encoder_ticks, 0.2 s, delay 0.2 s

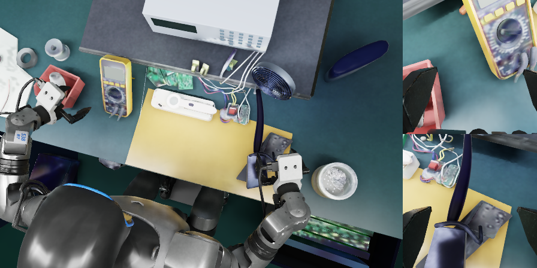R joints 5 -26 -39 -30 3 54 64, 221 -269 141, 71 32 -62, 36 -93 -6, 82. L joints 13 64 29 -12 -30 41 -44, 245 298 129, 61 -30 -73, -49 -87 -6, 82. Camera 183 -153 876, 6 11 -99, 24 -97 -9
2107,1751,1601,1709,2086,2663,2778,82,2192,2773,2378,1909,1710,2514,1551,82

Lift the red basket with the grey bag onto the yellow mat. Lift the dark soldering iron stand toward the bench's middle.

2107,1751,1601,1709,2086,2663,2778,82,2268,2836,2277,2083,1552,2276,1723,82
